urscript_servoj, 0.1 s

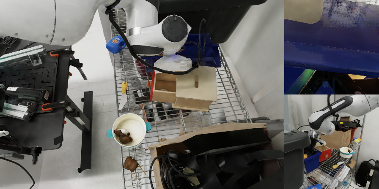R joints -24 73 39 -65 -9 133 -96, 773 106 69, 7 50 -87, -100 -1 -9, 55. Camera 640 -427 713, 2 45 -89, 100 -7 -1
servoj([-0.4134, 1.2793, 0.6780, -1.1331, -0.1646, 2.3170, -1.6689])
rq_move(96)

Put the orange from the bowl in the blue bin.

servoj([-0.4055, 1.2897, 0.6820, -1.1065, -0.1708, 2.3145, -1.6914])
rq_move(213)
